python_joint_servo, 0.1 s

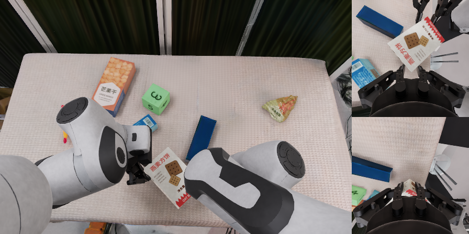R joints 24 -14 1 -172 63 156 12, 279 -97 94, 1 40 -92, -100 2 0, 36. L joints -4 -3 -20 -158 -43 146 55, 320 61 92, -16 -33 -93, -98 -4 19, 36. Camera 168 -22 837, 39 -1 -92, -1 -100 0
right.servo_j([0.418, -0.243, 0.021, -2.998, 1.108, 2.723, 0.210])
right.gripper.move(0.036)
left.servo_j([-0.072, -0.048, -0.342, -2.753, -0.758, 2.552, 0.966])
left.gripper.move(0.036)

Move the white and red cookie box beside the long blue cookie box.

right.servo_j([0.545, -0.050, 0.045, -2.904, 1.455, 2.793, -0.027])
right.gripper.move(0.035)
left.servo_j([-0.095, 0.031, -0.359, -2.776, -0.875, 2.625, 1.110])
